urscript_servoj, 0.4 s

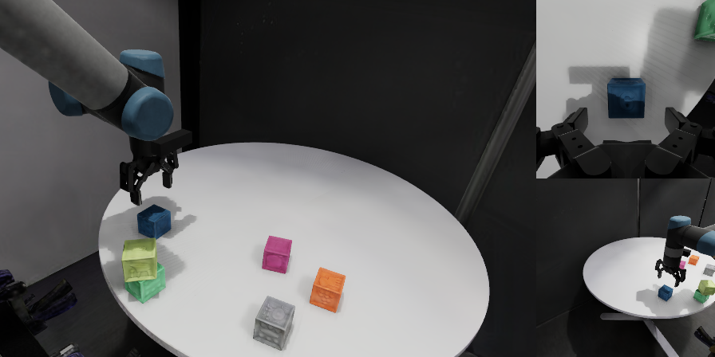R joints -183 -73 118 -135 -90 79, 511 106 109, 1 0 -100, -99 -13 -1, 85. Camera 115 -449 515, 75 47 -47, 58 -81 10
servoj([-3.1980, -1.2783, 2.0528, -2.3483, -1.5706, 1.3831])
rq_move(0)

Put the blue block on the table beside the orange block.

servoj([-3.2004, -1.1748, 2.0992, -2.4971, -1.5703, 1.3804])
